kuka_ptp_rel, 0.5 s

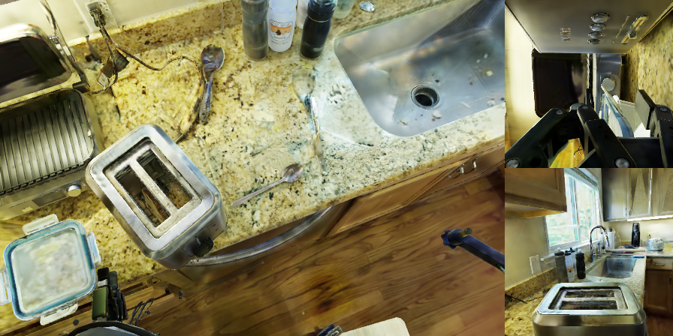R joints 39 25 25 -156 -118 83 84, 378 276 82, 100 -1 -4, -4 1 -100, 46. Camera 216 6 883, 37 -10 -92, -26 -97 0

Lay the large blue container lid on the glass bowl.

PTP_REL {A1 -0.32, A2 0.07, A3 0.31, A4 -0.15, A5 -0.05, A6 -0.18, A7 0.02}
GRIP(45.4)
